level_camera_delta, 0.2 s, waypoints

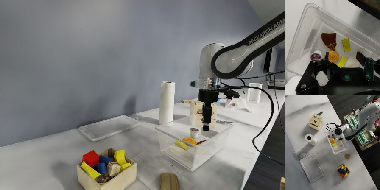R 286 245 580, 2 100 0, -38 1 -93, 80. Camera 359, 1 19 98, 100 -3 0

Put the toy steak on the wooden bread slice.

R518511516500482502499
